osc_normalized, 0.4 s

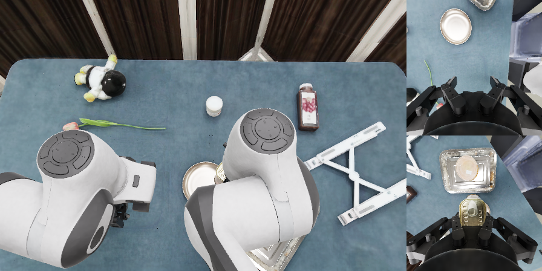R 396 -64 186, 3 1 -100, -81 59 -2, 51. L 338 182 175, 2 0 -100, -100 0 -2, 85. Camera 236 2 843, 38 3 -93, 10 -99 1

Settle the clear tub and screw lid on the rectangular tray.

[0.044, 0.231, -0.122, 0.008, 0.004, 0.002, 0.75, 0.000, 0.078, 0.012, -0.004, 0.009, 0.003, -1.00]
